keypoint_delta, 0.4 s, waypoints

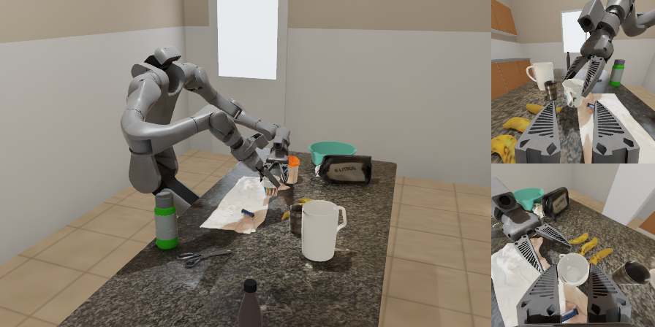R 105 684 1667, 56 77 31, 48 0 -88, 79. L 117 705 1731, -19 29 -94, -98 -1 19, 93. Camera 829, 0 34 94, 100 0 0

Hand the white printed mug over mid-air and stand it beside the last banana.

R500500500502500496498500504 L494523460494481496502480494
